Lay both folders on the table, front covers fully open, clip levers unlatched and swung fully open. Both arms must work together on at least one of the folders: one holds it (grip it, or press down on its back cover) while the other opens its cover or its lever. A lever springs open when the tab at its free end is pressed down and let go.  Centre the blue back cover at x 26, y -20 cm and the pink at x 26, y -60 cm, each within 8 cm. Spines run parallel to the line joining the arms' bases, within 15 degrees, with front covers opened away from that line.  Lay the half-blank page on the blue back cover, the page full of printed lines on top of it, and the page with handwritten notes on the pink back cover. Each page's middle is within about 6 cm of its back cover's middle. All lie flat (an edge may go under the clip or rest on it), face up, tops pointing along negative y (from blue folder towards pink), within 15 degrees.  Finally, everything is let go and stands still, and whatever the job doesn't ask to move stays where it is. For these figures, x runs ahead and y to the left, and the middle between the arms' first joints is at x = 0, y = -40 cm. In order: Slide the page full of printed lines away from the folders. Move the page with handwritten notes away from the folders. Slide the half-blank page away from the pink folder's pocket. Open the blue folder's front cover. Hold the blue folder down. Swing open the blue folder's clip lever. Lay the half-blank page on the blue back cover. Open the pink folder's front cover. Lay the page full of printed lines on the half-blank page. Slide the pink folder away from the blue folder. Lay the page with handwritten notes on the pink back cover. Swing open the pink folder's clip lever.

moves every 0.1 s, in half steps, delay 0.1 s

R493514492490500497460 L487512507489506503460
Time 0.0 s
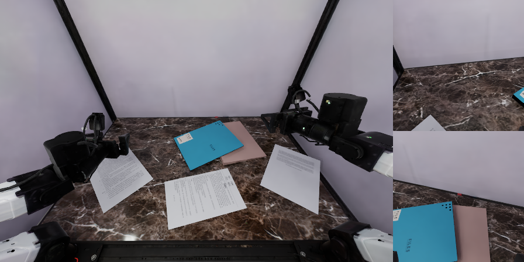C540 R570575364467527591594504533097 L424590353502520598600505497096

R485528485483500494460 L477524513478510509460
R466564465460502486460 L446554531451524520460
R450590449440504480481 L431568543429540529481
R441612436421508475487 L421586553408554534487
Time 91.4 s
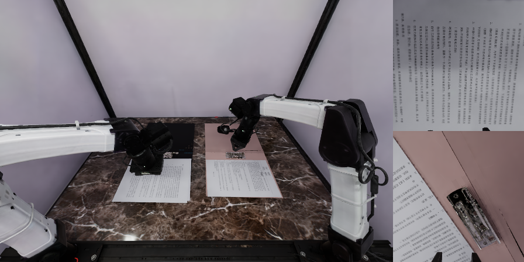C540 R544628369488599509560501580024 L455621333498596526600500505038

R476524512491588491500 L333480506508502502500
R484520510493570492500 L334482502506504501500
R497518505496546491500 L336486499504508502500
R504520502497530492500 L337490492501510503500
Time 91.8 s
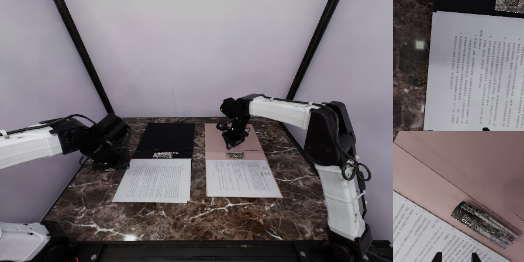C540 R539629371492599509584502554024 L430616335497594533599499512038

R506522501497518492500 L345492490498514504500
R504522502498510495500 L357494489496518503500
R502522501498506495500 L399502491496522500500
R501522503498506495500 L438508493494524499500
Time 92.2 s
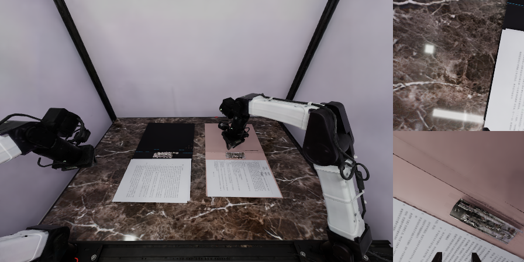C540 R539628371494599509590502544024 L401611335492593537598500520038

R501520503498504495500 L485508499496526495500
R499516502 L505508503498522495500
R499506502 L511508506498516495500
R498496504 L509506505498510495500
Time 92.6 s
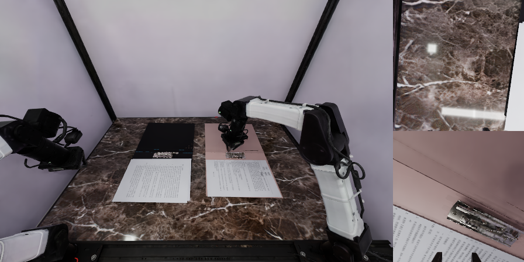C540 R540632370497600507591500542024 L392611333494593535599502513038

R498492504 L506506505498506495500
R498492504 L506506505499506493500
R498492504 L504506505498504495500
R498494504 L503506506
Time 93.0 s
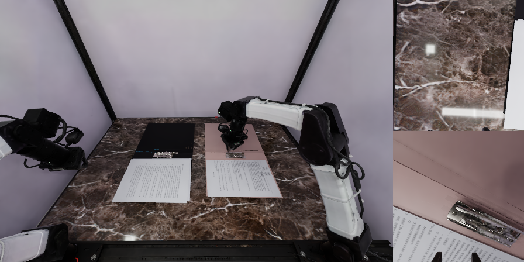C540 R540632371497600507591499542024 L393611333496594535600501510038

R499494502 L504504505
R499496502 L502502505
R499496502 L500498504
R499496502 L498498504
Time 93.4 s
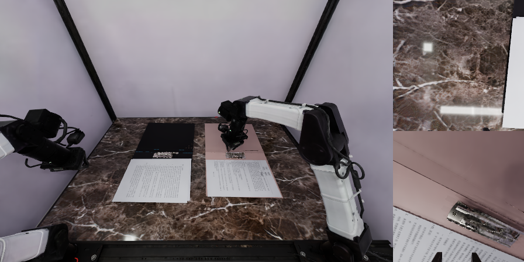C540 R540632371497600507591500542024 L393612333498594534600499509038

R499496502 L500498504
R499496502 L500498504
R499496502 L498498504
R499496502 L498498504
R499496502
R499496502
hold
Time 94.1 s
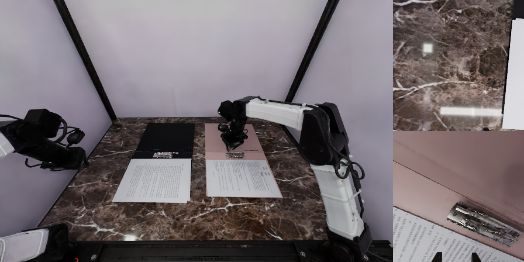C540 R540632371497600507591500542024 L393612334498594534600499509038

hold
R493520521500500500476
R488542541500500500476
R489560539500500500488
R498588517493498496500
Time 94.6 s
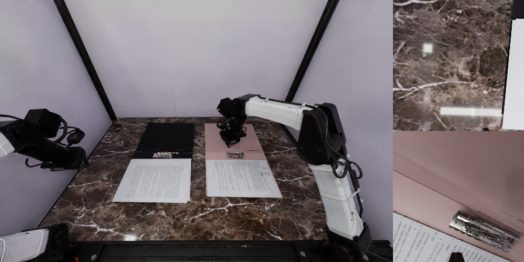C540 R538630374495599511591500542000 L393612334498594534600499509038

R508590497490500493500
R511580492491500495500
R512570490491500495500
R514566489491500495500
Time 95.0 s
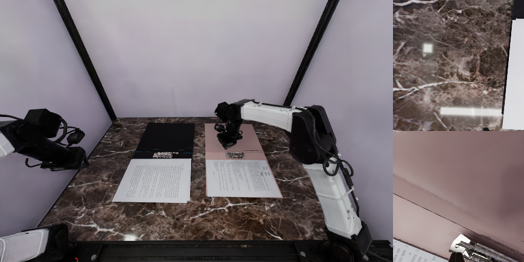C540 R536636377494599512590500543000 L393612334498594534600499509038

R514556489491500495500
R515552488489500494500
R515548488489500494500
R516546486489500494500
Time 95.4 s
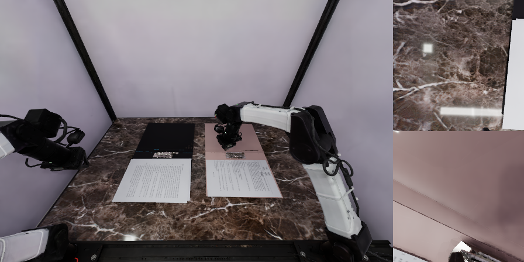C540 R535639377494599513590500543000 L393612334498594534600499509038

R516546486489500494500
R516546486488500494500
R516542486489502494500
R510530489491502495500
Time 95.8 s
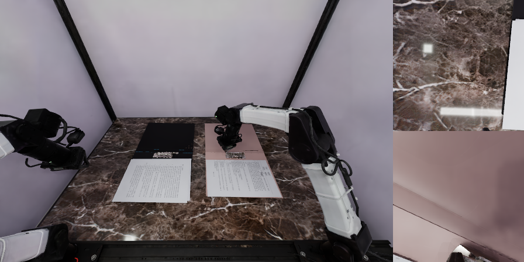C540 R536641377495599511590500543000 L393612334498594534600499509038

R507516490495500497500
R507514490495500497500
R507498490495500497500
R506484489496500495500
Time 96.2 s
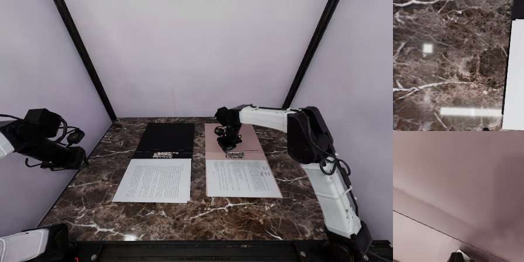C540 R536643377495599510590500543000 L393612334498594534600499509038

R495464488496500495500
R482444486
R470426480
R463414476
R466428478
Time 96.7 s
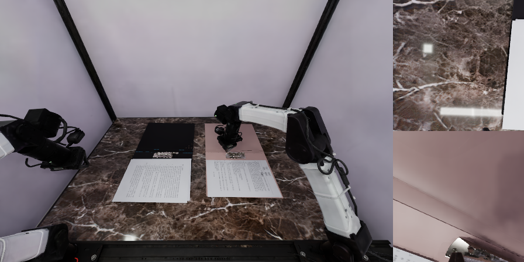C540 R536639376497600507590500543000 L393612334498594534600499509038

R472444485
R483460494
R488464501505504503500
R486464506507504504500
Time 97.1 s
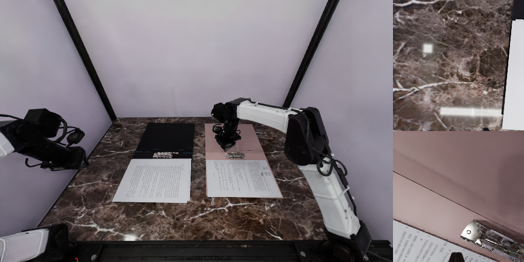C540 R534635372499600504590499544000 L393612334498594534600499509038

R486464509509504505500
R486468509509504505500
R489476503507502504500
R493482501
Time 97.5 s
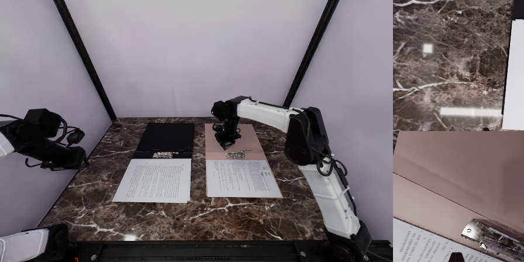C540 R533633373498600506591500542000 L393612334498594534600499509038

R495482502
R497482505
R499482506
R499484506
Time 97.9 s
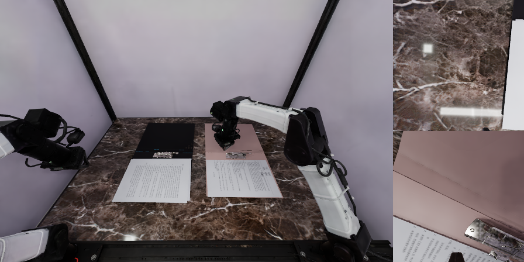C540 R533633373498600506591499542000 L393612334498594534600499509038

R500484504
R500488504
R501492503
R501500503
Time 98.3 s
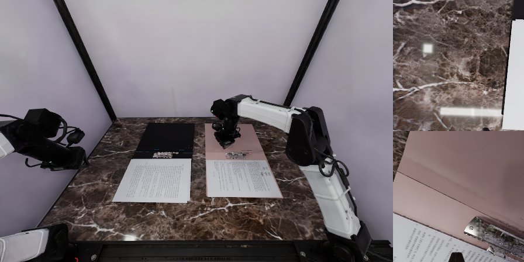C540 R532631373497600508591500542000 L393612334498594534600499509038

R502506501
R500506500
R500506500
R500506500
R502506501
R500506500
R501506498
R501506498
R504492493498500499540
R506478488498500499540
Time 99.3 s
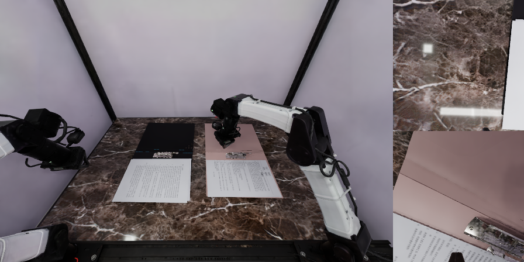C540 R532630373496600509591500542005 L393612334498594534600499509038

R517446471500498500540
R527412453502498501520
R550392425511496506515
R566392403519494507506
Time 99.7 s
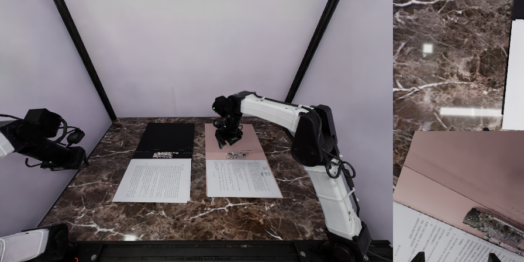C540 R534624371495599510591500542055 L393612334498594534600499509038

R578412389526492511500
R571422402535490516500
R547450434531490514500
R526470462524492510500
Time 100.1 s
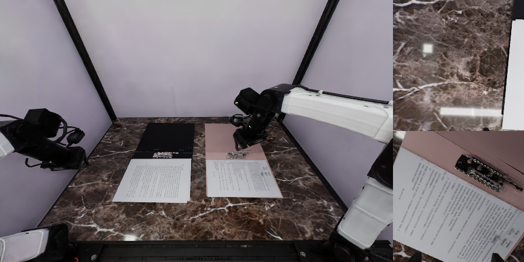C540 R548608352489597521590500544058 L393612334498594534600499509038

R502494492513492505500
R495518502503494499500
R494522503
R495520502
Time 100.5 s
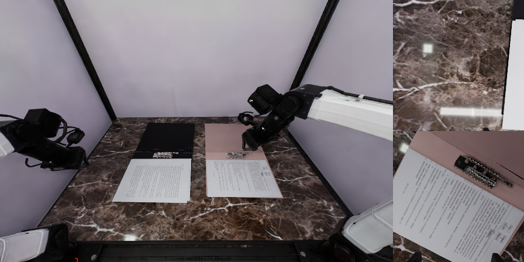C540 R550603349484594530589500545058 L393612334498594534600499509038

R496522500
R496522500
R496520500
R496516500
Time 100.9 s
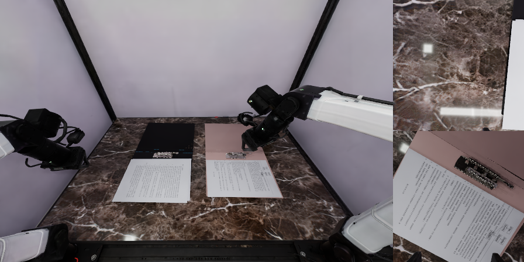C540 R550603349484594530589500546058 L393612334498594534600499509038

R497512501
R500508500
hold
hold
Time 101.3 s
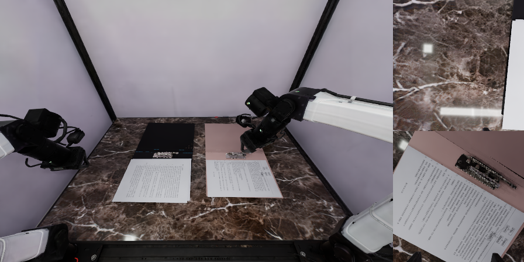C540 R550605349485595529588500547058 L393612334498594534600499509038

hold
hold
hold
hold
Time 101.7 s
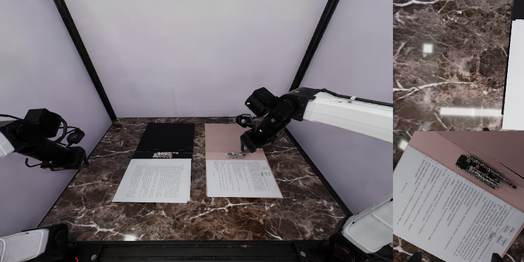C540 R550605349485595529588500547058 L393612334498594534600499509038

hold
hold
hold
hold
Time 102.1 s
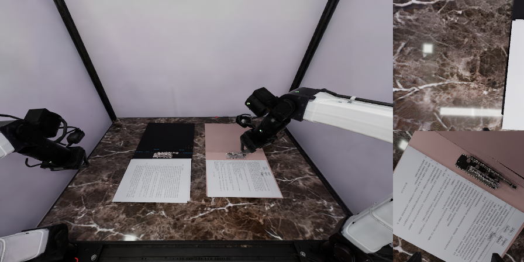C540 R550605349485595529588500547058 L393612334498594534600499509038

hold
hold
hold
hold
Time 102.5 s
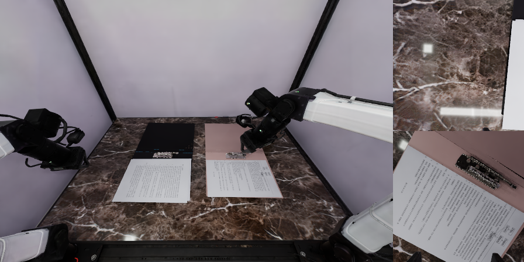C540 R550605349485595529588500547058 L393612334498594534600499509038

done
